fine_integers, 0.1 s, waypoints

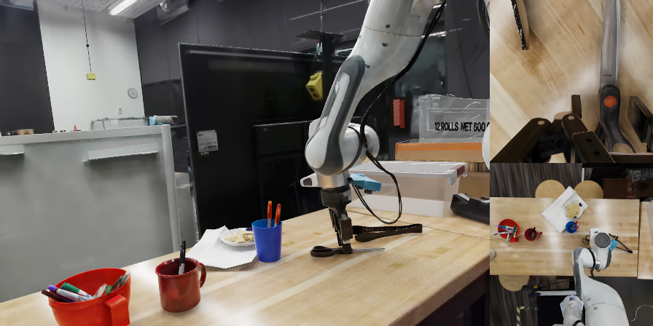R 456 -188 22, -8 -9 -99, -74 67 0, 46. Camera -32 532 350, 77 -63 -11, -64 -77 -7
45575,-18803,2198,12322,-27659,731,4563

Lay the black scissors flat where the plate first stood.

45453,-18644,2302,12478,-27593,754,4491
